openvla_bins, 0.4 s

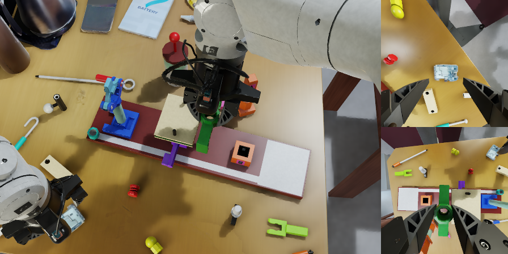R 36 -20 740, -7 62 78, -96 -26 11, 32. L -253 170 776, 0 40 92, -76 60 -26, 84. Camera 834, 0 -41 -91

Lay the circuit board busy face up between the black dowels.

128 128 128 128 128 128 0 128 136 143 128 128 128 240
